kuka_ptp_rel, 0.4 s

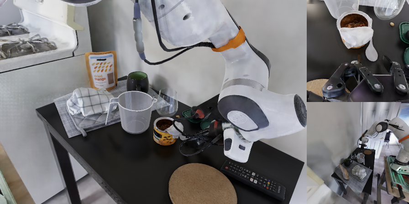R joints -22 48 -11 -91 49 106 34, 577 -174 34, 4 70 -71, 100 -7 -1, 53. Camera 103 -433 504, 61 58 -54, 71 -71 4

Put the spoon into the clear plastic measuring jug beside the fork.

PTP_REL {A1 -0.35, A2 -0.05, A3 0.52, A4 -0.16, A5 -0.25, A6 0.31, A7 0.05}
GRIP(52.4)
